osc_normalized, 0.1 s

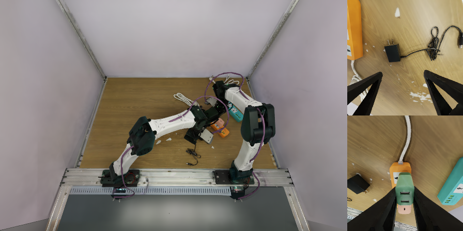R 347 -242 74, -1 -1 -100, 61 -79 0, 26. L 218 -104 89, 11 -9 -99, -83 54 -14, 81. Camera -114 17 849, 51 0 -86, 1 -100 0

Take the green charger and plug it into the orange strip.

[-0.003, -0.009, -0.003, -0.005, 0.023, 0.023, 0.75, 0.000, 0.000, 0.000, 0.000, 0.000, 0.000, -0.88]
